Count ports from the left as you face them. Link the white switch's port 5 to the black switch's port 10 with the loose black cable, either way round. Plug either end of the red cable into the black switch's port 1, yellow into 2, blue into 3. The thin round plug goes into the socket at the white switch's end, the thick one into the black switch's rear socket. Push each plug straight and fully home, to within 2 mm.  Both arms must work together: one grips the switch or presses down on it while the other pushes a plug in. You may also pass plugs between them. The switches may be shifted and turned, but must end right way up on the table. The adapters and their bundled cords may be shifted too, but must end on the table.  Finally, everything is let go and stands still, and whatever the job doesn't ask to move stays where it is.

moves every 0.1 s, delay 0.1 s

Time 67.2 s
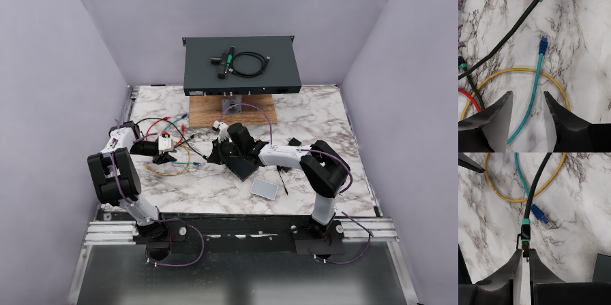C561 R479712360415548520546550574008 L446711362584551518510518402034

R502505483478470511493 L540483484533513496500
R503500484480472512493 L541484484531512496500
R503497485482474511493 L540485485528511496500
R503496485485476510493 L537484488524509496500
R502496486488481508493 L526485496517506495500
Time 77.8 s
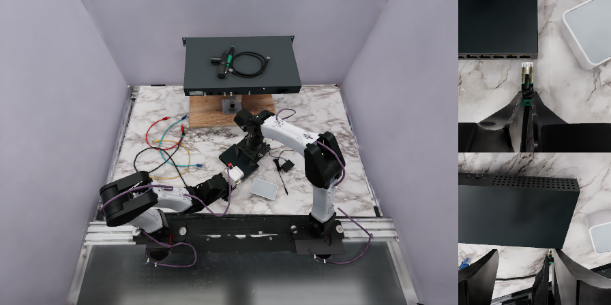C561 R518719361498600505570505429059 L506729338564549559568499427010

R506523496498503494500 L498503499
R505522497499503495500 L498503498
R505520497499502495500 L498503498
R505515497499502495500 L498502499
R504514498499502495500 L498502499
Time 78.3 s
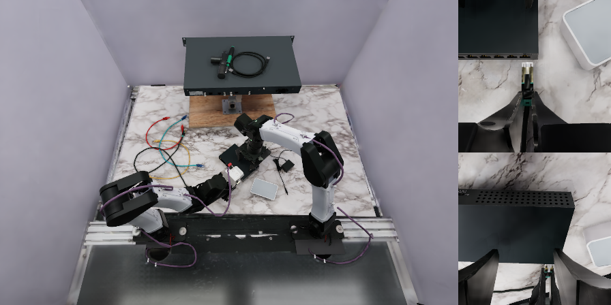C561 R519725360500600504570503428059 L506729338564549559568499427010

R504515497498502495500 L498502499
R505518496498502495500 L499502499
R506518496497502495500 L499502499
R506515495498502495500
R505511496498502495500
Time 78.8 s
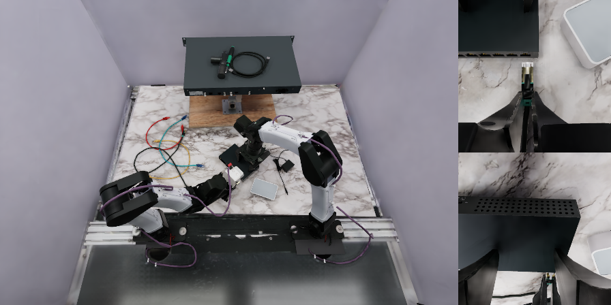C561 R519728361499600505570504428059 L505729338564550559568499427010

R505509496498502495500
R506509496498502495500
R505509496498502495500
R505509496498502495500
R505509496498502495500
R505509496498502495500
R507512495497501494500 L500501500
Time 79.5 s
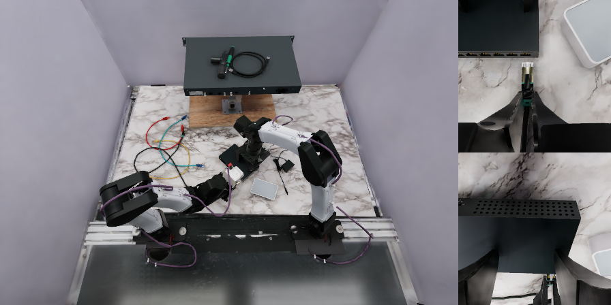C561 R519728361500600505569504428059 L505729338564550559568499427010

R510516494497501493500 L500501502
R512520493496500492500 L501501503
R514524492495500491500 L502501504
R515526491495500490500 L502500504
R517529490495500489500 L504498504
